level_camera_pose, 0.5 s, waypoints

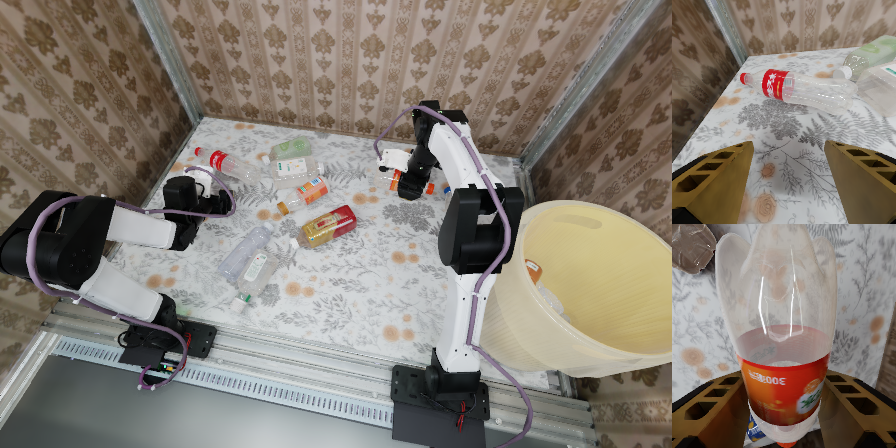R 192 634 529, -7 98 20, 30 -17 94, 53. L -346 681 543, -1 47 88, 99 11 -4, 72. Camera 751, 0 84 54, 100 0 0
R548658382493598520530483594053 L414670386499547588599511496072

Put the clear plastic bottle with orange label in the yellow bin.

R559637368492595531575486564012 L433665383512577562591517461071
